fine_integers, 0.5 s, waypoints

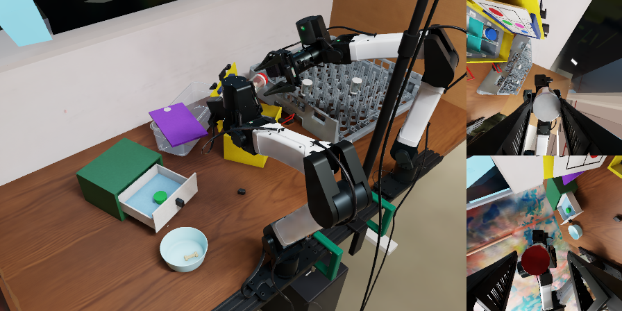R 336 26 313, 21 94 -26, -38 -16 -91, 69. L 321 92 316, 63 -77 -12, 37 16 92, 38. Camera -356 698 881, 58 -48 -66, -63 -77 0
33610,2582,31255,-17588,5079,927,6938,32117,9222,31632,14564,8751,2195,3841

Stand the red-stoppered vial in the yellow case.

33960,2860,31908,-17523,5012,729,6990,32113,9219,31633,14565,8749,2192,0
